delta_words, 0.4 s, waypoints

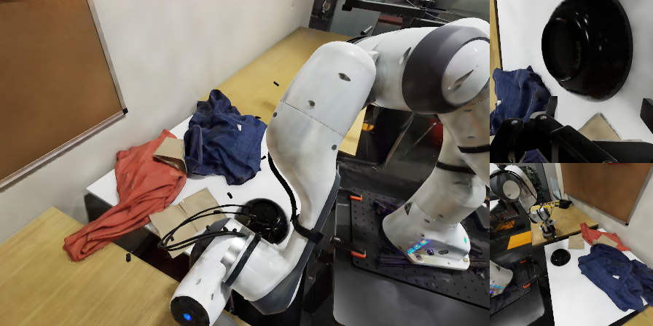R 45 629 359, 28 59 75, -23 80 -55, 85. Camera 719, 6 69 73, 100 -8 0

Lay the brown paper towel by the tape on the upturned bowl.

R left 66 up 10 near 27 ccw 27 tipright 1 close 20
